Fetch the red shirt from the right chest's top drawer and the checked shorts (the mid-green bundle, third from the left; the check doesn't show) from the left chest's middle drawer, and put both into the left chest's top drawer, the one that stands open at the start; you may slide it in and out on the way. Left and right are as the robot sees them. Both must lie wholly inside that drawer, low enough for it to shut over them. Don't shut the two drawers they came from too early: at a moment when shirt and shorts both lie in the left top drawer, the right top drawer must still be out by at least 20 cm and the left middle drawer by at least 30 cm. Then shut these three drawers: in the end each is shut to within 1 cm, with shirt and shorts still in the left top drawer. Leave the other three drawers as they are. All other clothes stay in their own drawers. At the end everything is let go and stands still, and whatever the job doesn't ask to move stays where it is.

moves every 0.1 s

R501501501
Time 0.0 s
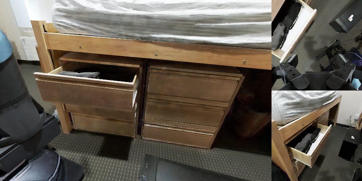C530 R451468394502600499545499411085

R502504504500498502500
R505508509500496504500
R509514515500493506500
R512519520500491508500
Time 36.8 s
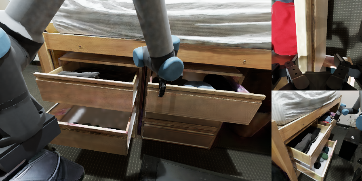C530 R539598413505595530484531406072

R500497487
R499497483
R500497483
R500497483
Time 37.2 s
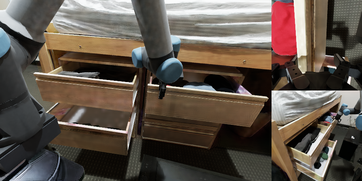C530 R538598408505595530484531406072

R500497482
R499497482
R501498488
R501498489
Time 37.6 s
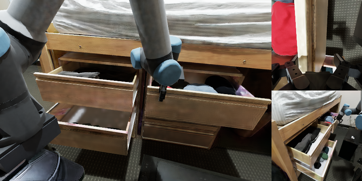C530 R537598402505595530484531406072

R500498487
R499497483
R499497483
R500497483
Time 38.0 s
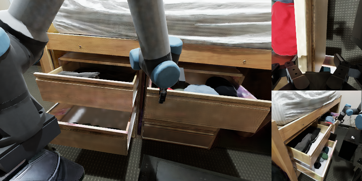C530 R536598397505595530484531406072

R500498483
R500498483
R500498488
R501478497
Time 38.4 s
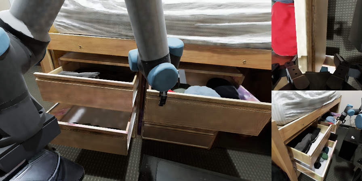C530 R535597392505595530484531406072

R503459506
R504445514499501500500
R505447519499503500500
R507454530497506501483
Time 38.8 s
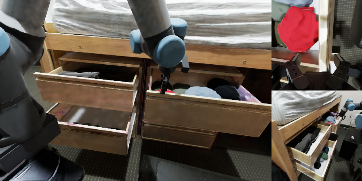C530 R536581397505596529481529406071

R509460537495508502483
R510465543494509503472
R510464543494510503486
R509464544494510502476
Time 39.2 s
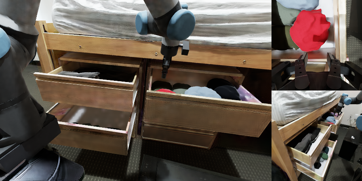C530 R540569411503598522469522407043

R509464544494510502487
R506477528496506501488
R503489512498502501500
hold
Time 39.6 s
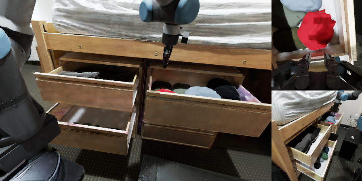C530 R542561420503599517463517409030

hold
hold
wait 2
R506508504
R520532513497500500500
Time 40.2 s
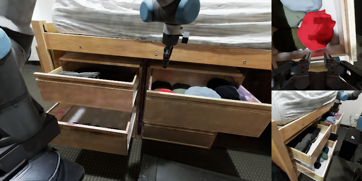C530 R543563421503599517463516409030

R535565523494499501500
R542595530491498501500
R538609529491498501500
R527604524492498501500
